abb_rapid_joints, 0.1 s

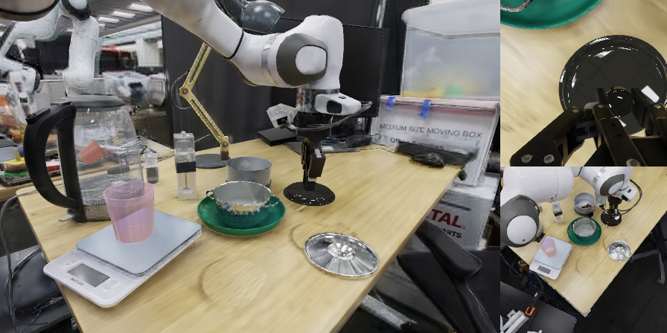R joints -10 66 -20 -53 21 118 32, 735 -289 50, 2 -1 -100, 88 47 1, 29. Camera 142 -441 290, 84 44 -32, 47 -88 3
MoveAbsJ [-10.5,66.5,-20.4,-53.5,21.3,118.0,31.8], vmax, fine, tool0;
g_MoveTo 29.5;

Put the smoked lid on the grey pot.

MoveAbsJ [-8.6,60.0,-21.2,-56.0,19.7,113.0,28.4], vmax, fine, tool0;
g_MoveTo 0.0;
